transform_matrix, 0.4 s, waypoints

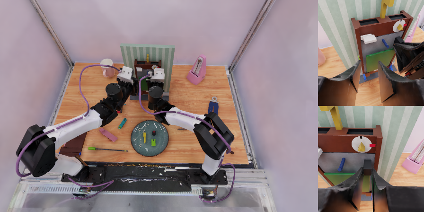R 438 -43 255, 100 -2 5, -2 -100 1, 14. L 399 57 277, 94 -35 -5, -35 -94 0, 33. Camera -120 -49 917, 50 -1 -86, 1 -100 2
right matrix: -0.054 -0.020 0.998 0.438 0.007 -1.000 -0.019 -0.043 0.999 0.006 0.054 0.255; gripper: 0.014
left matrix: 0.044 -0.345 0.937 0.399 -0.015 -0.938 -0.345 0.057 0.999 0.001 -0.046 0.277; gripper: 0.033

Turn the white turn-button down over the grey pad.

right matrix: -0.041 -0.003 0.999 0.441 -0.007 -1.000 -0.003 -0.043 0.999 -0.007 0.041 0.254; gripper: 0.000
left matrix: 0.014 -0.339 0.941 0.409 -0.001 -0.941 -0.339 0.050 1.000 0.004 -0.014 0.289
